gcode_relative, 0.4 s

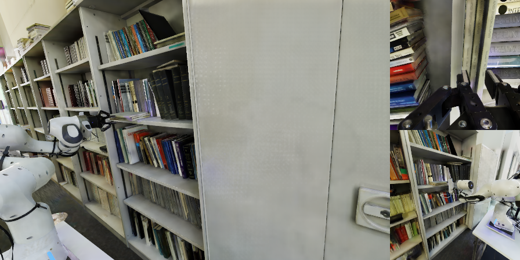R 550 294 458, 99 -9 -8, 8 2 100, 29. Camera -116 -828 621, 78 58 -22, 58 -81 -9

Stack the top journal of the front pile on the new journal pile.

G91 G1 X0.7 Y-0.1 Z0.5 A0.0 B-0.1 C-0.2 S28.5
